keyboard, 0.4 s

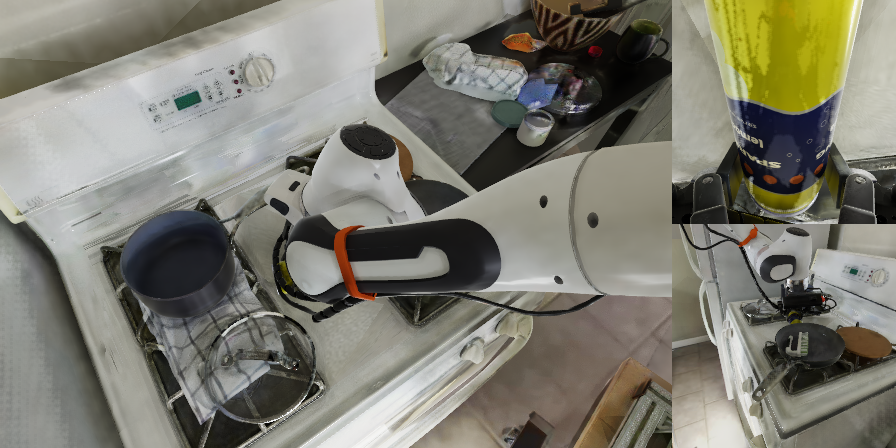R -79 698 379, -34 94 -1, 27 9 -96, 58. Camera 732, 0 82 57, 100 0 0

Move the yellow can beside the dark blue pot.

> s1 z15
